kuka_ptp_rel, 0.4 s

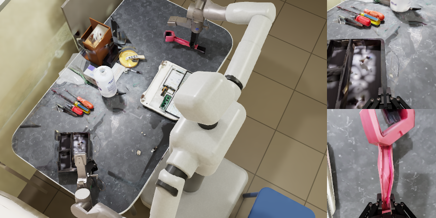R joints -30 101 3 -93 85 62 13, 309 -497 60, -4 4 -100, 15 -99 -5, 14. L joints 15 44 -7 -98 -15 15 -56, 406 275 47, 48 -66 -58, -81 -59 0, 5. Camera -115 461 1649, 21 -33 -92, -84 -54 0

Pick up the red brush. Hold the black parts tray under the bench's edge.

R: PTP_REL {A1 10.94, A2 3.45, A3 -12.11, A4 -4.24, A5 -1.64, A6 -7.26, A7 9.82}
R: GRIP(0.0)
L: PTP_REL {A1 13.20, A2 -0.64, A3 -7.59, A4 -7.80, A5 -0.76, A6 -2.84, A7 0.26}
L: GRIP(0.0)
